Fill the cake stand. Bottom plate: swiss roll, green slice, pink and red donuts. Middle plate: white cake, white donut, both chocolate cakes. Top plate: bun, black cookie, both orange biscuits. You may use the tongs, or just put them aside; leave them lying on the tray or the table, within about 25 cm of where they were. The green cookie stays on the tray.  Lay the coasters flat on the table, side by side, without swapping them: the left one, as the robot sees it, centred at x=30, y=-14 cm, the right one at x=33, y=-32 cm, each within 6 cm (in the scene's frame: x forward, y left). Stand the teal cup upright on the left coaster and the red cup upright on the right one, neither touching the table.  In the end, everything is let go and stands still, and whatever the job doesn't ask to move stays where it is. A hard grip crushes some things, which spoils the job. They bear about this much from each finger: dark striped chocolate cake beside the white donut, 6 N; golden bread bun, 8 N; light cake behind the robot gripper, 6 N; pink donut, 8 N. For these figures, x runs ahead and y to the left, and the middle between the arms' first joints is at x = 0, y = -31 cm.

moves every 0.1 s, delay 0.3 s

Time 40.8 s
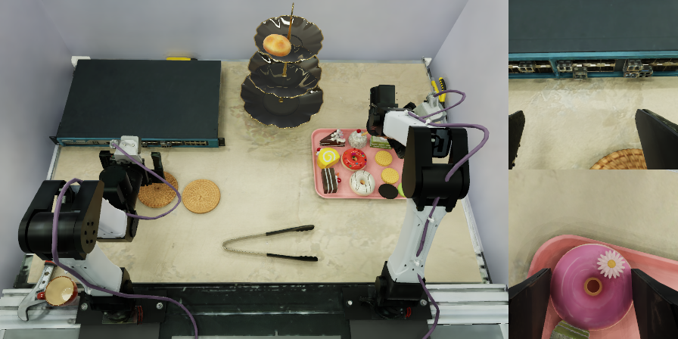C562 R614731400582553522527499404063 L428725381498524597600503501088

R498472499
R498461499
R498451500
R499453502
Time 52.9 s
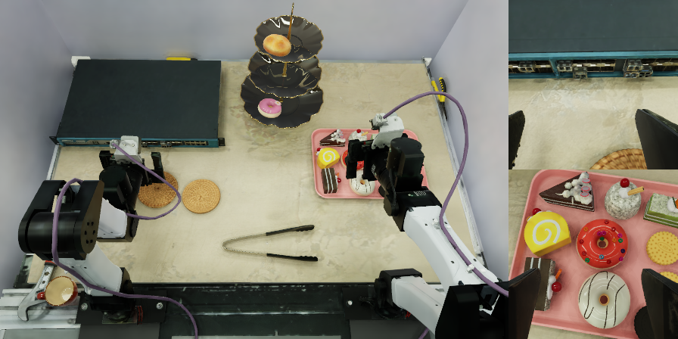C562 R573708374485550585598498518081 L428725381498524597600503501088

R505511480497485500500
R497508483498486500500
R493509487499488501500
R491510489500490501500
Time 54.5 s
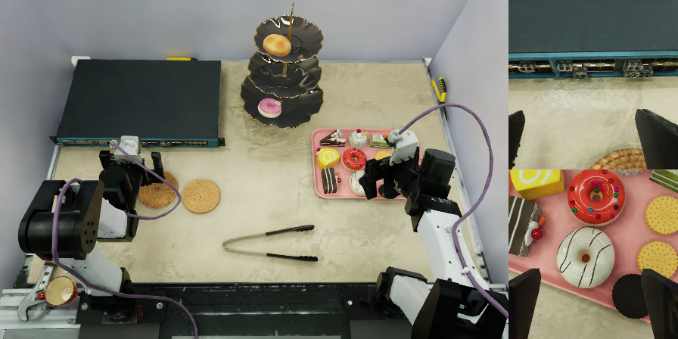C562 R580715365470557576593501536081 L428725381498524597600503501088

R497500500
hold
hold
R500498500
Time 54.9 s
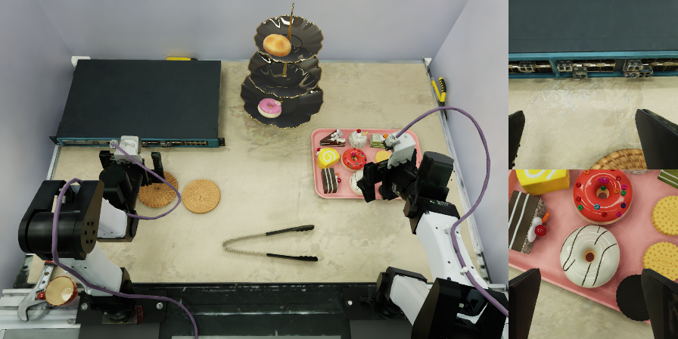C562 R579717365467557576592501539081 L428725381498524597600503501088

hold
hold
hold
hold
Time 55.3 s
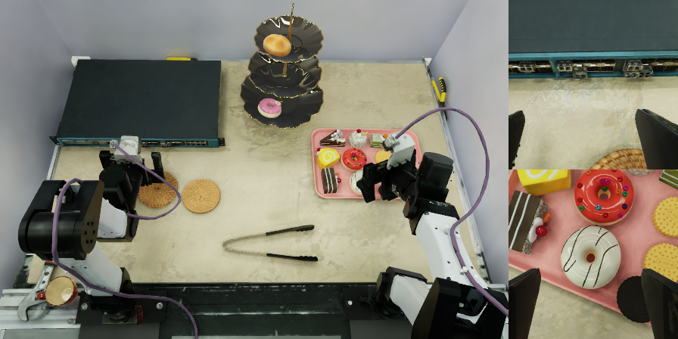C562 R578717365467556576592501540081 L428725381498524597600503501088

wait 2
R496509507
R493517514
R492527516
R497533516
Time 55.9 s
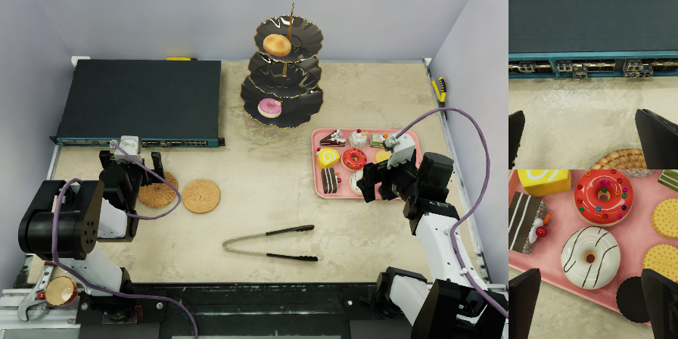C562 R578716365467555576592500540081 L428725381498524597600503501088

R503526513501504500500
R505517512503505499500
R506510511504505499500
R505509509504504499500
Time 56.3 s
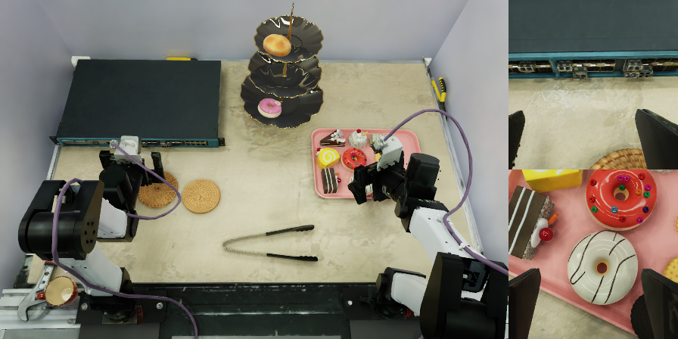C562 R575725367463558573590503544081 L428725381498524597600503501088

R505512507502504499500
R505513505501504499500
R505509505501504499500
R504505505501504500500
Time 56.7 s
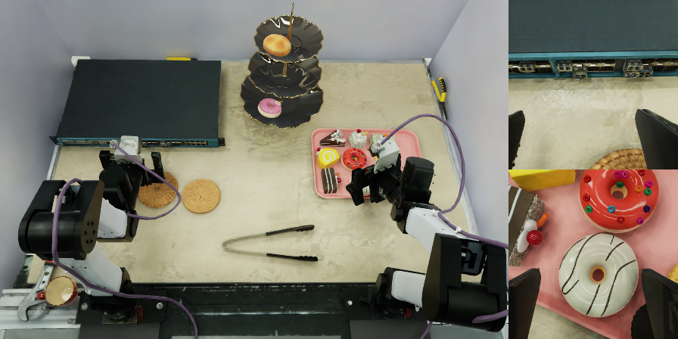C562 R575730368464556574590501543081 L428725381498524597600503501088

R504502505501503500492
R504502504500503500492
R504503502499503500484
R503503501499503500484
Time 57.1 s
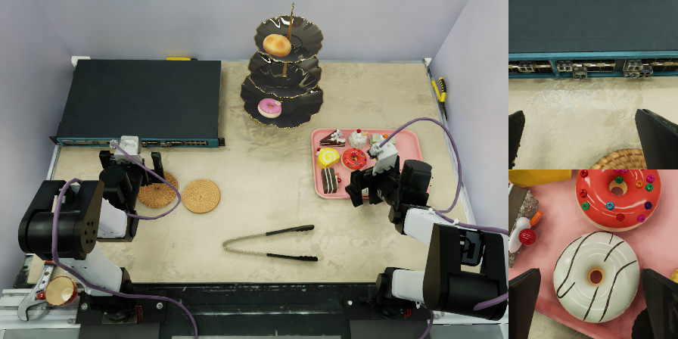C562 R575732369464556575590500543081 L428725381498524597600503501088

R503503501499503500484
R503503501499503500484
R503503500499502499484
R502502499499501499492
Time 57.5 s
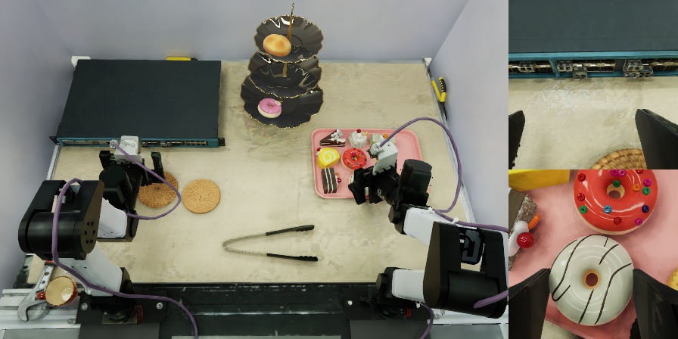C562 R575732369465555576591500542063 L428725381498524597600503501088

R501502499499501499492
R500496498499500500492
R500489498
R500479498
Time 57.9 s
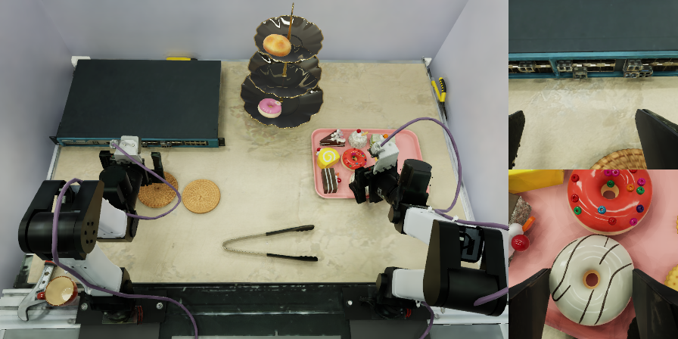C562 R576732370466555576592500540063 L428725381498524597600503501088

R500469499
R500460502
R500456504
R500469501
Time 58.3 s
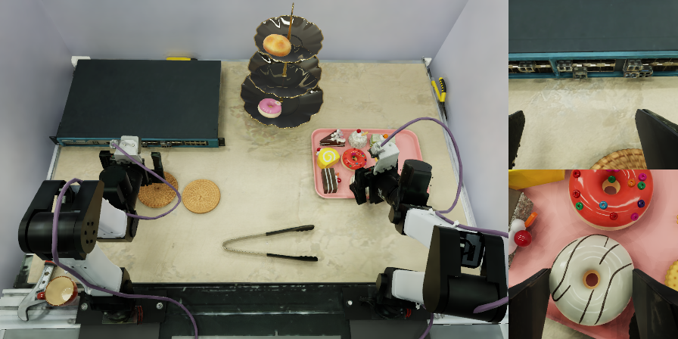C562 R576731369467556576592501540063 L428725381498524597600503501088

R499483498
R499494496
R500494498
R500491501
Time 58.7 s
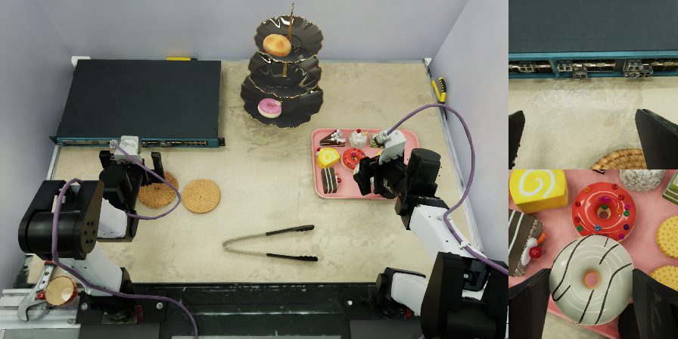C562 R576720370467555577592500540063 L428725381498524597600503501088

R500490503
R500489504
R499489504
R499492502
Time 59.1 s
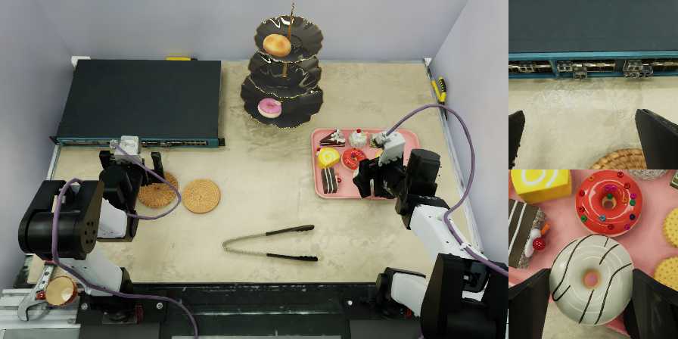C562 R576722369467558575592502540063 L428725381498524597600503501088

R499497501
R498500500
hold
hold
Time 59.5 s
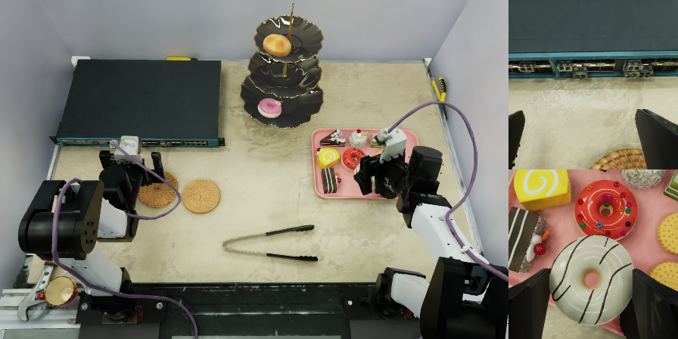C562 R576719370467556576592501540063 L428725381498524597600503501088

hold
hold
hold
hold
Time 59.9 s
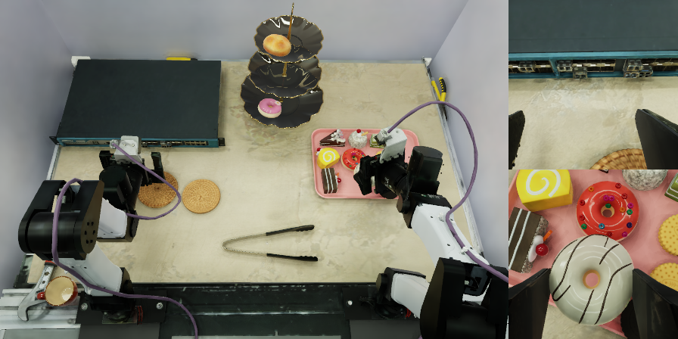C562 R576719370466556576592501540063 L428725381498524597600503501088

R490494506502503500490
R479487513503505500490
R471480519505508500490
R470473525508511501490
R475471529509515501490
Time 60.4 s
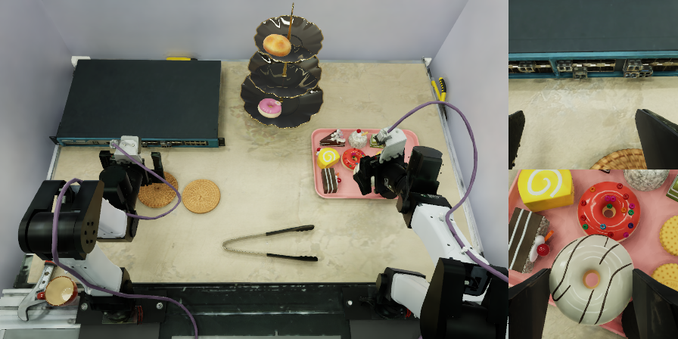C562 R574719369466556575591501541063 L428725381498524597600503501088

R478473529509517502490
R478473529509518502490
R478472529510518503490
R478470530510518503490
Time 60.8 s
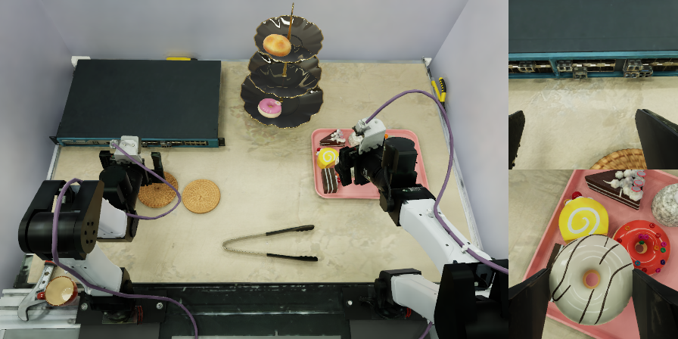C562 R561713374466553578592499540063 L428725381498524597600503501088

R478469530510518503490
R477468530511518503490
R477468528511518503490
R477469527511517503490
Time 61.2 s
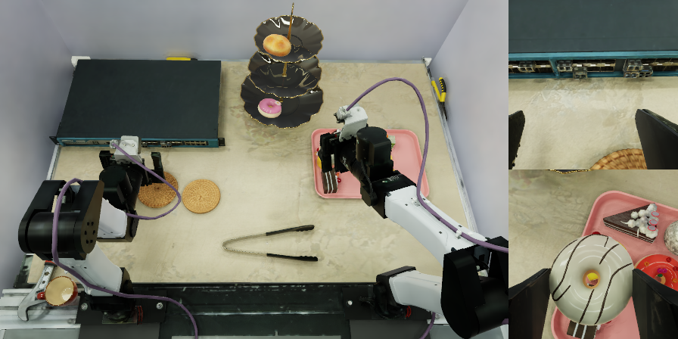C562 R551707380472548583594498533063 L428725381498524597600503501088

R477469527511517503490
R477469527511517504490
R476469526511517504490
R477470527510517504490
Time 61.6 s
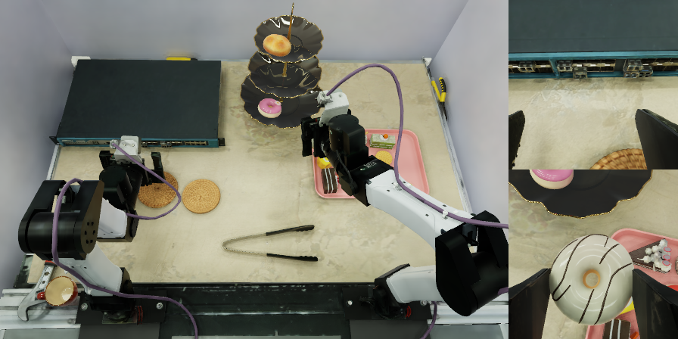C562 R540700387479542588597497525063 L428725381498524597600503501088

R478471528510517504490
R483476532509515504490
R487482534508514503490
R494490537506512502490
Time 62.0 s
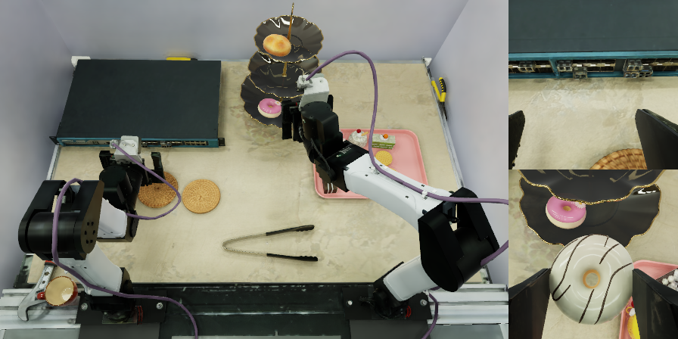C562 R529693395486536592599497516063 L428725381498524597600503501088

R498493538505510502490
R502496539504508502490
R506497539504507502490
R507497530504505502490
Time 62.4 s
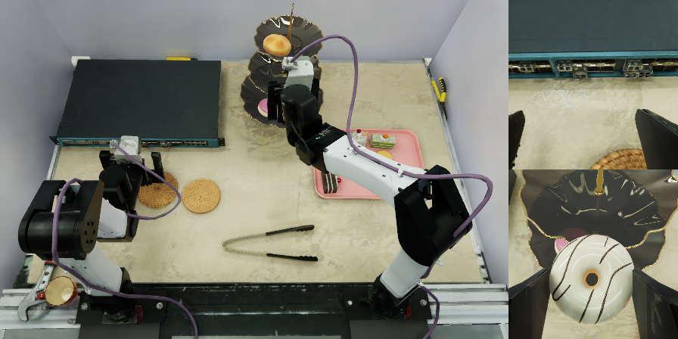C562 R523689405492531595600497509063 L428725381498524597600503501088

R504499525503503502490
R500500521503502502490
R499498521503502502490
R500502517503502501490
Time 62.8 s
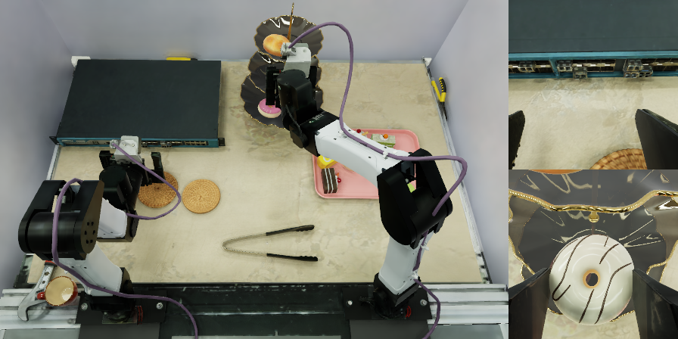C562 R524691416497531595600498504063 L428725381498524597600503501088

R502504512503502501490
R502504509503502501490
R501501508504502501490
R502502507504503501490
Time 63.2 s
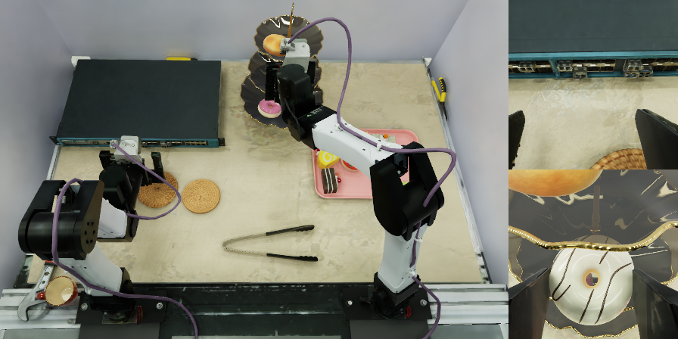C562 R523693420496531595600498505063 L428725381498524597600503501088

R502503507503503501490
R503505506503503501490
R504506505503503500490
R504504504503503500519
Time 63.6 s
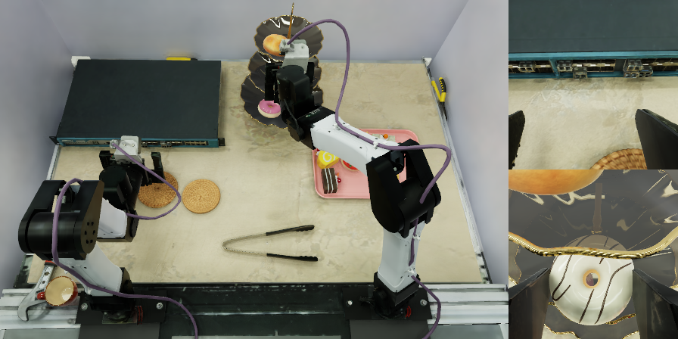C562 R522694422495530595600499505063 L428725381498524597600503501088

R504503503502503500519
R505504502501503500516
R505504502
R505504501
